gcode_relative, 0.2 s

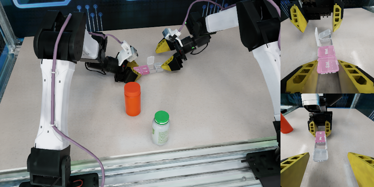R 472 -52 42, -3 90 -44, 100 5 3, 92. L 437 47 13, 6 -89 -45, -100 -4 -4, 41. Camera -294 136 620, 71 -9 -70, -14 -99 -1

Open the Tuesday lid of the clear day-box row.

T1 G91 G1 X0.9 Y-0.7 Z0.3 A0.4 B-0.2 C-0.2 S93.0
T2 G91 G1 X0.0 Y-0.3 Z0.4 A0.0 B-0.1 C0.2 S29.6
